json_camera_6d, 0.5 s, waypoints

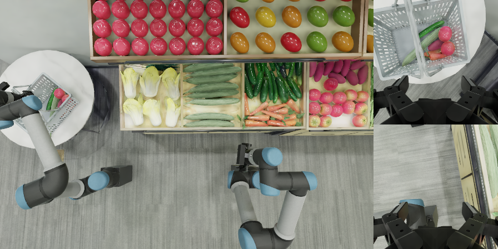R 274 176 1148, -26 17 95, 15 -96 21, 85. L -917 -129 1249, -5 0 100, 76 -65 4, 85. Camera 1651, 0 -14 -99
{"right": {"position": [0.274, 0.176, 1.148], "rotation": [-0.953, -0.202, -0.227, 0.154, -0.965, 0.214], "gripper": 0.085}, "left": {"position": [-0.917, -0.129, 1.249], "rotation": [-0.649, -0.760, -0.032, 0.759, -0.650, 0.041], "gripper": 0.085}}

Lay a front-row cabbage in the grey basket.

{"right": {"position": [0.274, 0.176, 1.148], "rotation": [-0.953, -0.202, -0.227, 0.153, -0.964, 0.216], "gripper": 0.085}, "left": {"position": [-0.756, -0.210, 1.266], "rotation": [-0.522, -0.852, -0.044, 0.853, -0.522, -0.013], "gripper": 0.085}}
